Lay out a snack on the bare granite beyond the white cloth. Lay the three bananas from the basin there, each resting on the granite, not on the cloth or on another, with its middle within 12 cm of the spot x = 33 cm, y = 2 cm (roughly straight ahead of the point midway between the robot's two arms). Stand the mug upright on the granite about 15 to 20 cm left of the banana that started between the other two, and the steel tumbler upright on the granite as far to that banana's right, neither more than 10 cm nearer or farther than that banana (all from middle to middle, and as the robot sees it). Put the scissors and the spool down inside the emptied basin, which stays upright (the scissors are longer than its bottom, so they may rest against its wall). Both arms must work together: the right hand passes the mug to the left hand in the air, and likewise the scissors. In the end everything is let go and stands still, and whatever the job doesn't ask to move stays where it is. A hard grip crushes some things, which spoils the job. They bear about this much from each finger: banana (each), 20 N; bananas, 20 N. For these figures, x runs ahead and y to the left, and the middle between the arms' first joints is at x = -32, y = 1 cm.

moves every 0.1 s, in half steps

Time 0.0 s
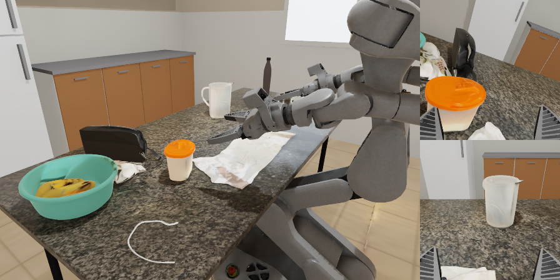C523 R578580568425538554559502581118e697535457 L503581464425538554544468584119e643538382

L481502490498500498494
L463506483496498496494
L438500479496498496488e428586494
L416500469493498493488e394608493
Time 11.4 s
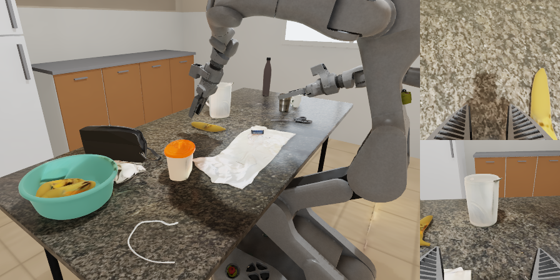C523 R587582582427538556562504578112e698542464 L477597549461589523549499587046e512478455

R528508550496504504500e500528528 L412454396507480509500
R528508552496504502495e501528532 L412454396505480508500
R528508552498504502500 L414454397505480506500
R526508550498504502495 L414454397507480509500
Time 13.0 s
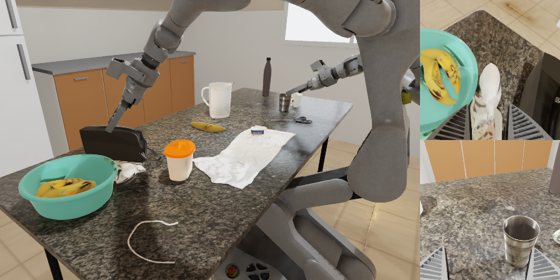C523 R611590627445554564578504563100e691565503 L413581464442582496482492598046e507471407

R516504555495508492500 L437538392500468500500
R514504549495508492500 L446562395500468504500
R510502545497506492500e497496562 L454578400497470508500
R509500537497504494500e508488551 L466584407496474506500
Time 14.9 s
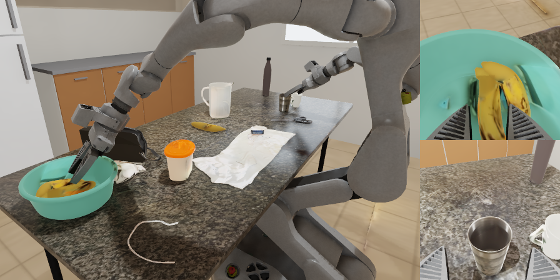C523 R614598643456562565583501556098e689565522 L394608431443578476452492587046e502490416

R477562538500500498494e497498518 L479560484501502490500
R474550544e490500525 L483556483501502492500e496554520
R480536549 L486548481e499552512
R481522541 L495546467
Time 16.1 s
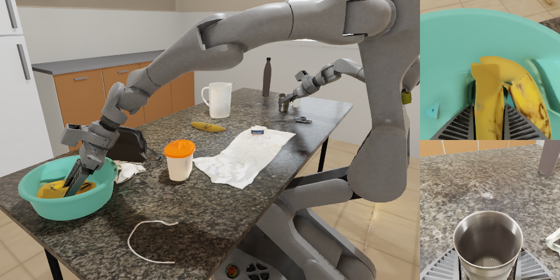C523 R607611652455562565582500557069e685565528 L389620426446581477452493587034e502502421

R504496504502502500488 L500502496498500500494
R502496504500502500494 L502500500500500500495
R502498504500500500494
R500498502500500500494
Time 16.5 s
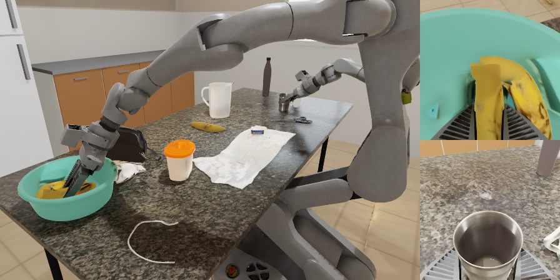C523 R607611653456562565583500556068e685565528 L389620426446581477452493587033e502502422

R500498502500500500504 L500500502500500500507
hold
hold
hold
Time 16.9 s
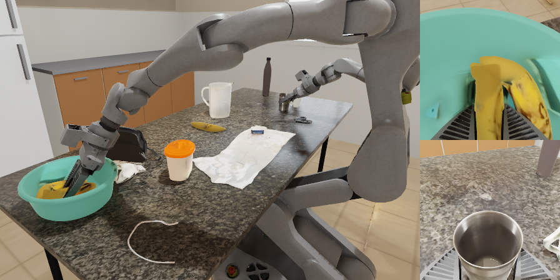C523 R607610653456562565583500556068e685565528 L389620426446581477452493587033e502502421

hold
hold
hold
R498482498 L502482500
R496464496 L504464500
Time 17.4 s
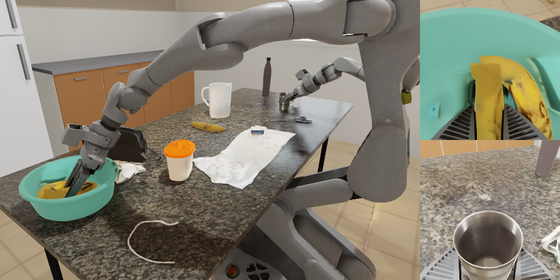C523 R608608653456562565583500556068e685565529 L391620426447581476452494587033e502500419

R466456479502496500500 L504428498498500506500
R441458463500492500500 L502402496497500510500
R414468445500488502500 L509382511499502512500
R399476436500486502500 L515372517499504512500
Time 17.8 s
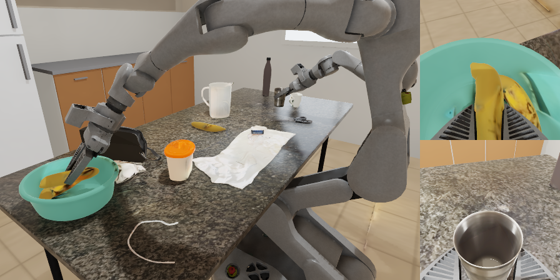C523 R596601645453562563580500560068e681567531 L395603426443578474453495588033e503490408

R391480429500486502500 L530386547503512508500
R391480429500486500500e469510515 L543402568506518504500
R389484429500486500500e472506518 L555418585506524500500
R393486435502486500500 L563426593506526498500
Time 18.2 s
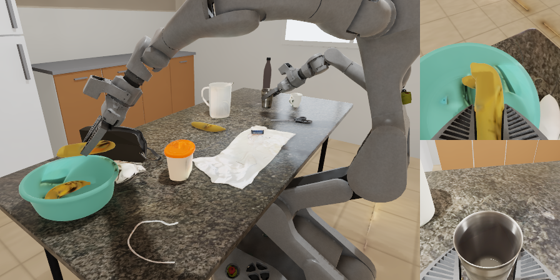C523 R574599631447562558574500568068e674569533 L406587439440579484465493594033e508480397

R393490433502486502500 L566430598506528497500
R391492431500486502500 L562424605508528497500
R389494431500486502500e460504523 L561420607508528499500
R389490433500486502500e462500527 L566424604506528498500e518442501
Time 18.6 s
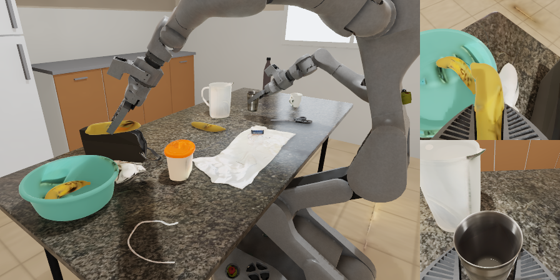C523 R553599616442563552566500575068e665572535 L421577458443582497483491598033e511472394

R396492441502488502500 L566430606506526498500e515448507
R393494439502488502500 L561430613506528500500
R393500437502488502500 L563468612504526502500
R393504439502488502500e441504507 L563498610500524504500
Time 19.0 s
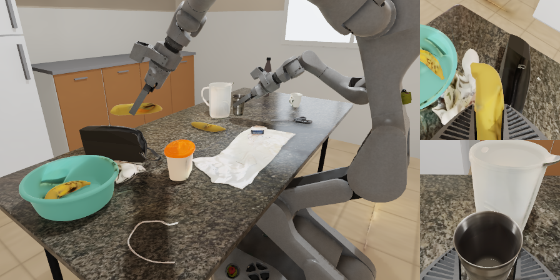C523 R532600602437563546559500581068e654573537 L435569478444582509500489599033e512465398

R400512444500488502500e447502506 L565528610498520504500
R408516452502490502500 L565542612498520506500
R427524460502492502500 L567552612498520506500e485492607
R446530470500494504500 L563550614495522508500e490496618
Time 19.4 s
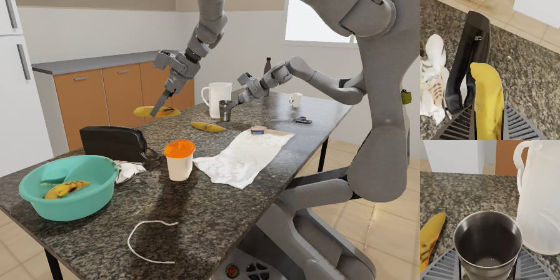C523 R516606592434562542553500585068e646573537 L448579498442581514513493599033e509464415

R471532486 L565546614495522508500
R489532493 L567550616497520508500
R498518498500500500522 L563552616497520508500
R500508496500500498522 L565552614495520508500e518526622
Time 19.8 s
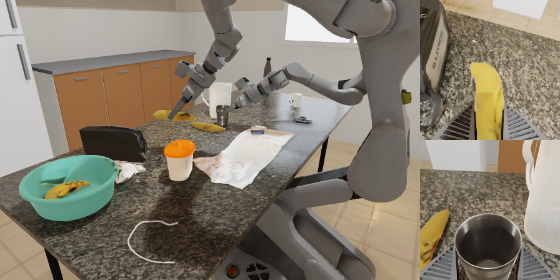C523 R513610592433561542553500585081e646574536 L461589519441579519527497596033e509468437

R498502494500500500515 L565552614496520506500e528528619
R498502494 L567552616498520504500
R498502494 L567556616502518498500
R499504492 L567562612504516494500
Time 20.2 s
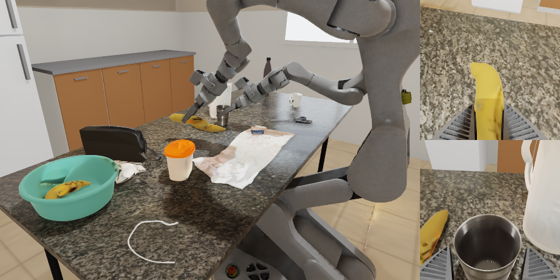C523 R513610592433561542553500585088e646574536 L472601540442578525538499592033e514476457

R499502492 L564566604505512490500
R498502494 L560568597505512488500e531558561
R498502496 L546566572505508492500
L534562551502506494500
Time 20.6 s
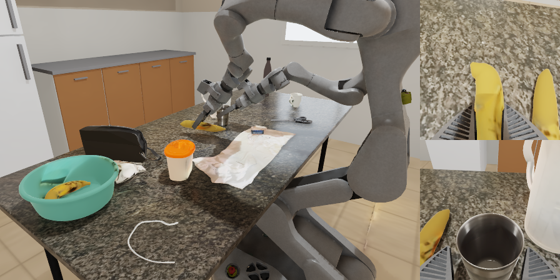C523 R513610591433561542553500585088e646574536 L482614556449580530544495590033e519486468

L520552530
L509540515
L505518508502502500516
L503500510502502500516
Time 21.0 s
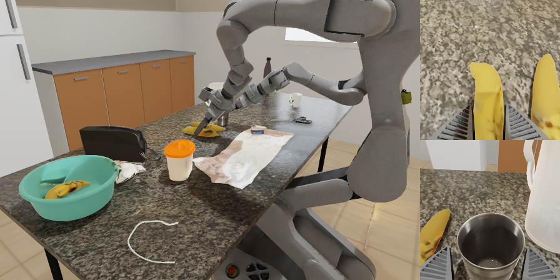C523 R513610591433561542553500585088e646574536 L483621557450581530544495589042e521492470

L501492512502500500510
L501492512
L501494510
L503494510
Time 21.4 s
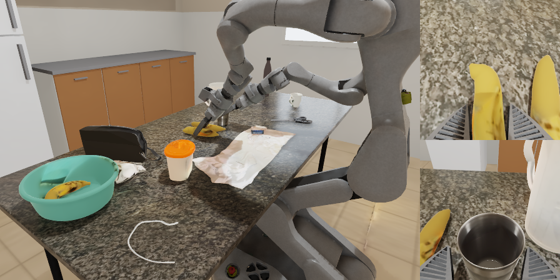C523 R513610591433561542553500585088e646574536 L483621557450581530544494589046e521492471

L503494510
L502496506
hold
hold
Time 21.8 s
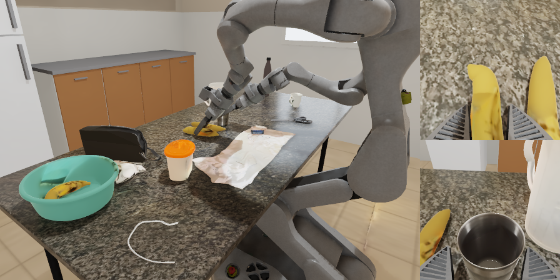C523 R513610591433561542553500585088e646574536 L484620558450581530544494589047e521491470

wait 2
R513488493 L504480496
R523474486 L511460493
R542458479 L500430476
R556448473 L487414459
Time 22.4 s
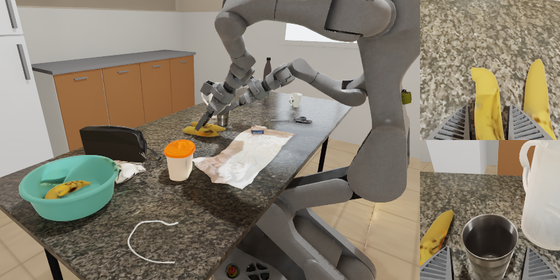C523 R519603588433561542553500585088e649574534 L485612555450581531545494589047e518485466

R574448482498502500500 L463412437506492500500
R587452495 L446418423508488501500
R597464516496504500507 L429434408510482503500
R604476533494508500507 L423440405514478503500
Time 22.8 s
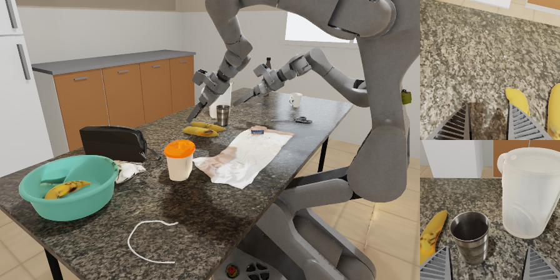C523 R536593590433561542556504583092e659574532 L475598539447579530537490592047e512473451

R607482541494508500508 L422448401514476501500
R607484541494508500505e599466516 L422448403516476501500
R605488541494508500507e605458519 L421448405516476503500
R604488549496510500505 L423450405516476503500
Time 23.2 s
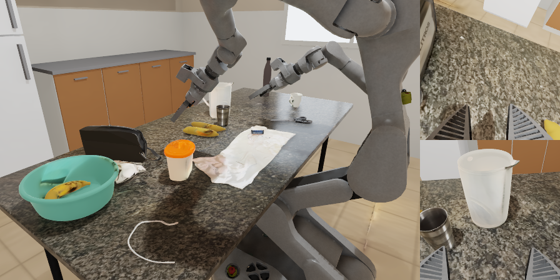C523 R557588601436562545562507578099e675568534 L460589519441576528522482596047e507469432

R598498552496514498500 L425448408518476501500
R592506558494518496500e562466501 L425448408518476501500
R587512567494522496500e554466506 L423448407516476503500e512482409
R588514581498526494500 L423450405516476503500e515486411
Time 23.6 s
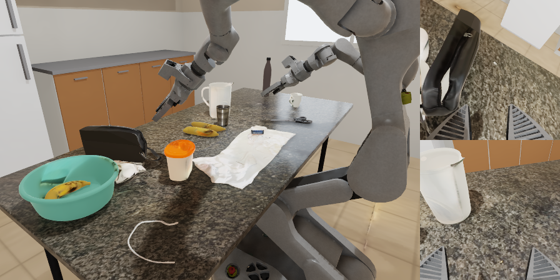C523 R576589614444564552572508568100e685563534 L445581499436572525506472596047e508466413

R586514581498526494500 L425458408512476501500
R586510581498526494500e519482508 L425472406508476499500
R585510583498528496500e519480512 L424494401502476498500
R585510585498528496500 L426510396496476496500
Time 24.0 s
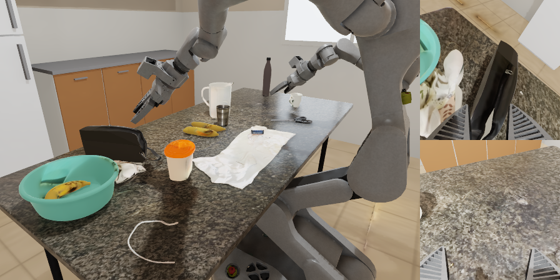C523 R593592631457567561584506553100e688560536 L430577480433572517491469595047e510467401

R583510583498526494500 L428522394493474493500
R583506583498526494500 L429524392493474493500
R581500585498526496500 L430532394493474493500
R581500585498526496500 L432540394495472494500
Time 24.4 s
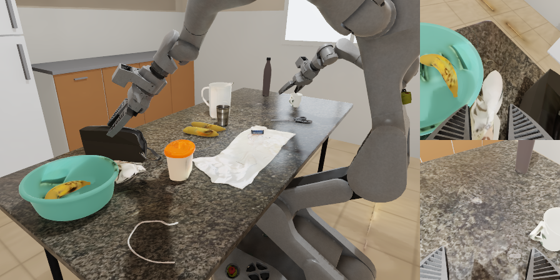C523 R611595648472570566593502537100e687559540 L415582459434575501473475593047e510469401

R581498585497524494500e503470542 L433554410501470492500
R583496585495524494500e504462550 L432568424505466492500
R580494579497520494500 L437580437509466493500e473570532
R569494570496518496500 L444586445511466493500e473580530
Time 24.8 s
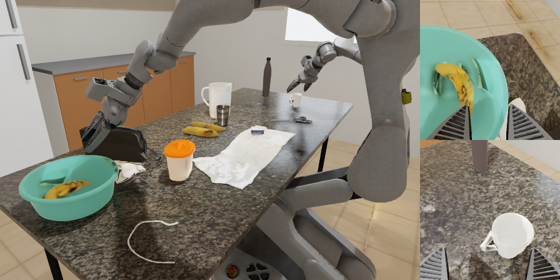C523 R627596663486573567598499522100e687553547 L399591447437577491452470582047e506477407

R548494552496514496500 L469590439507472491500
R535492539498510496500e504470528 L482572456505480492500
R514494519e509476515 L489534485502490498500
R504498504 L498514496e498520498
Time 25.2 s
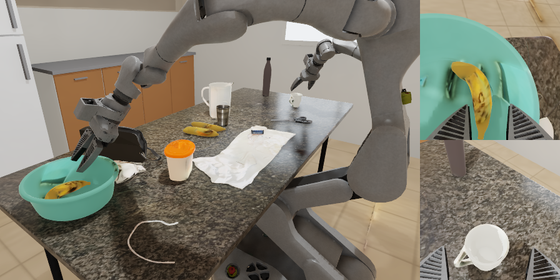C523 R634596670492574567599497515100e687549552 L395601441441580486441470575047e503486411

R496500498 L500504500e499512490
R494500498 L505510488
R494498498 L504506494
R494498498 L502504498
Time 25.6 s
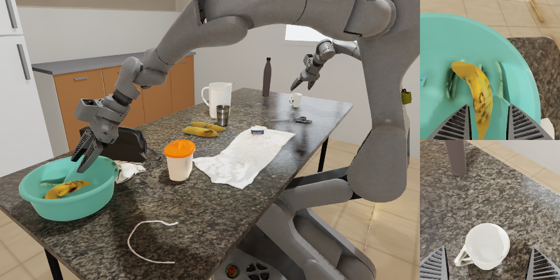C523 R634596670492574567599497515100e687549552 L395602440441580486441470575047e503487410

hold
hold
hold
R497516512500502502500 L492518495502494498500
R496534524500504504500 L483536487502490498500
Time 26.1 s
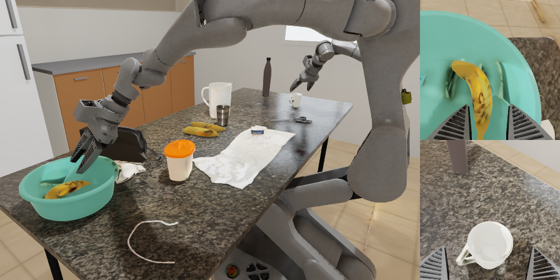C523 R633599671491575566599498515100e686549552 L394604439442580485439469573047e503489412

R499540536500506504500 L474556478500488498500
R499542542500504504500 L470566477500488496500e495572542
R497534542 L473560484500494496495e497574532
R499526538 L489572465494496496495
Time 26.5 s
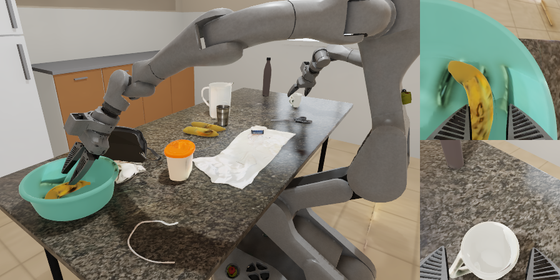C523 R632608677491575565599500513100e683550554 L387614436444581482434469568044e502499419

R499516532 L490552477496498498495
R500512526 L486532495
R501504516502502500494 L492520499e503530508
R501496508502502500494 L498512500e502524496
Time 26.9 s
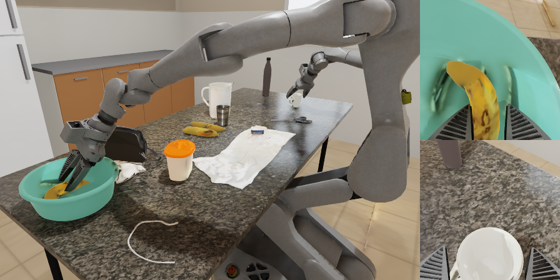C523 R632610681491575566599500513096e681550556 L385618436444581482434469568041e502506425

R502496504502500500488e508492501 L505518488496500498495
R502498502502500500488e508492501 L498508494496500498495
R500502500500500500488 L496500500498500500494
R500502498500500500488 L500500500500500500494e501506492
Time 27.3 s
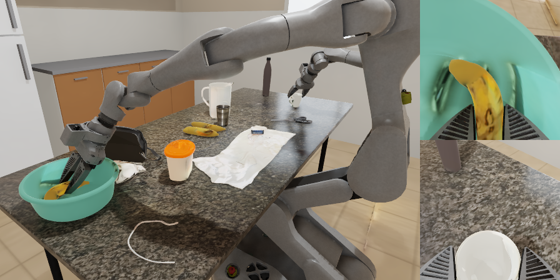C523 R632610681491574567599500513082e682549556 L384619436444581482434470568034e502508426

R500502498500500500488 L500500498500500500494e501504488
R500502498500500500494 L503508490498500500494
R502502500500500500494 L502504494498500500494
R502502500500500500494
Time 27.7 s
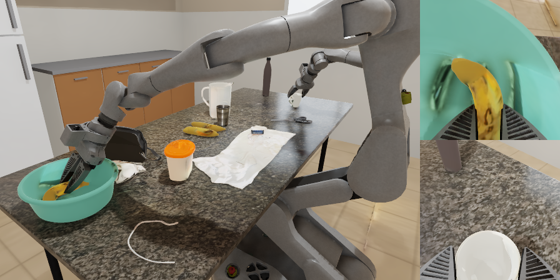C523 R632610681491574567599500513081e682549556 L384620435444581481434470569029e502508425

R502502500500500500504
hold
hold
L500500500500502500507
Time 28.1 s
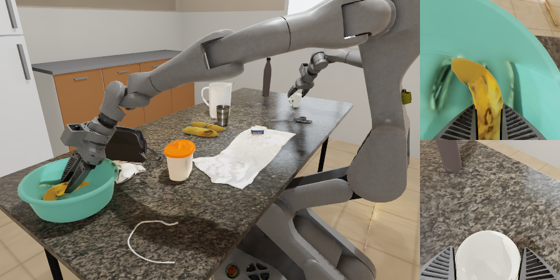C523 R632610681491574567599501513081e682549556 L385620435444581481434470569029e502508424

R504488498 L502486500
R506472497 L502472502
R492462481500496500500 L507442493500500504500
R475460466500490498500 L512420479497498508500
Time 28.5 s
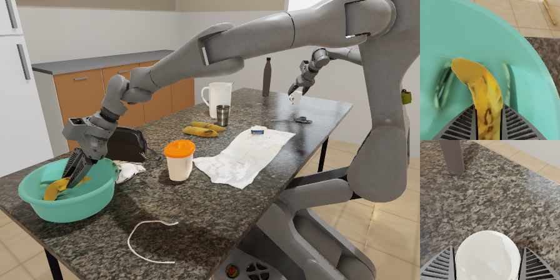C523 R630605678490574566599501515081e683548555 L387614435444581481434471569029e502504416

R456470446500484498500 L523398468497500510500
R445476435500482500500 L529384464497502512500e524450384
R438482427500480500500 L541388487499508510500e531454392
R434484424502478500500 L553402510500516504500
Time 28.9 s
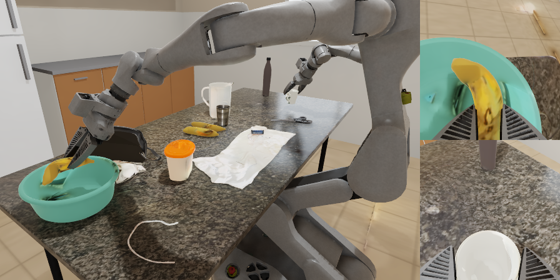C523 R618600665481574564596500528081e687548552 L396594432439577482439469573029e506494397

R432484422500478500500 L563412543498526500500
R434484422500478500500e523490490 L567416566498532498500
R434482424502478500500e525484492 L568412582500534498500
R432484424502478500500 L558392595502534498500
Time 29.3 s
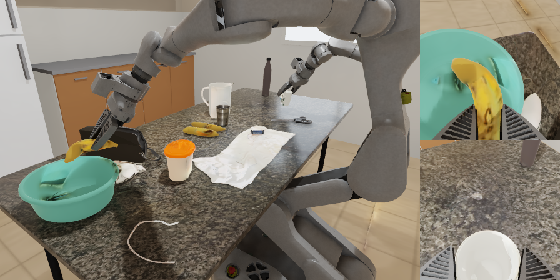C523 R605598649471575560590501543081e691548550 L412584442440580492455475586029e512483387

R430484424502478500500 L558386601504534498500e527412488
R430488424500478500500 L556382603504536500500
R428494422500478500500e509480509 L558396603504536502500
R428494422502478500500e511474513 L569428594500534498500
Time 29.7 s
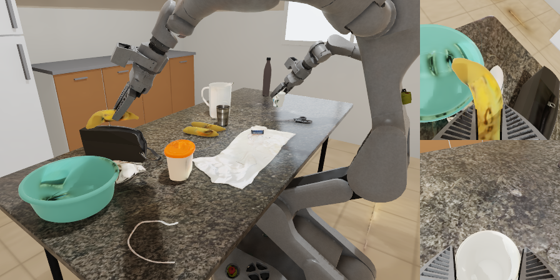C523 R590596633462574555583500556081e692546550 L425567461442581506477476594029e516470386

R428496420500476500500 L575470594500530498500e509462511
R426498420500476500500 L574496596502530502500
R426496422502478500500 L578526599502528502500
R422490425502478502500 L574540596502526502500
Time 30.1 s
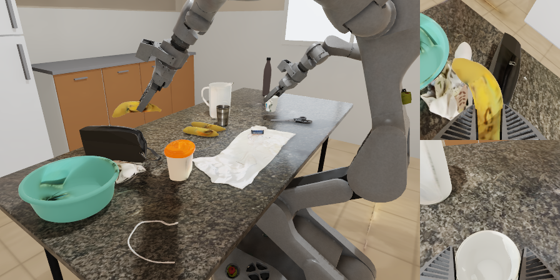C523 R576598616454575548572500569081e692543553 L441568480444581518496475597029e515466390

R424488428502478502500e489464535 L576552597502526502500
R422486425502476502500e485460541 L576550597502526502500e479488562
R424492422502476500500 L578552597502528502500e478490570
R424488424502476500500 L579552595502526502500
